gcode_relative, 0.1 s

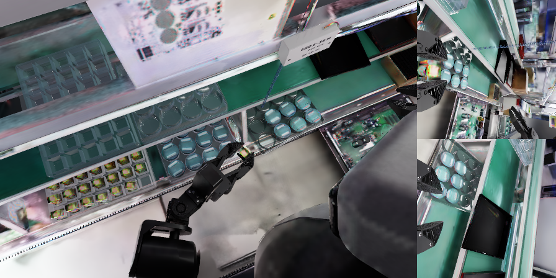R 256 -426 257, 76 30 -58, 38 -93 1, 44. L 279 13 222, 35 -88 -31, -93 -37 0, 30. Camera 163 171 852, 28 -11 -95, -38 -93 0

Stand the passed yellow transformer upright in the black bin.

T1 G91 G1 X0.0 Y0.0 Z0.0 A0.0 B0.0 C0.0 S43.1
T2 G91 G1 X-23.9 Y-11.5 Z3.6 A0.8 B-0.5 C-5.7 S18.5
